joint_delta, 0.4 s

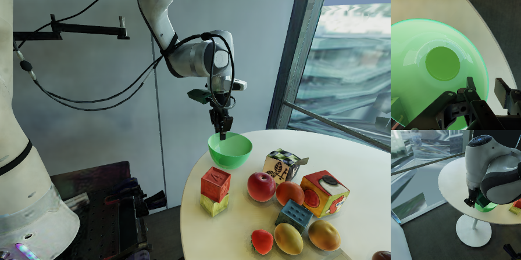R joints 18 19 2 -123 -15 139 32, 537 161 76, 0 -17 -99, -1 99 -17, 30. Camera 226 -362 429, 33 81 -48, 93 -36 2

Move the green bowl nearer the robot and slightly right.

R499497500494500504500501
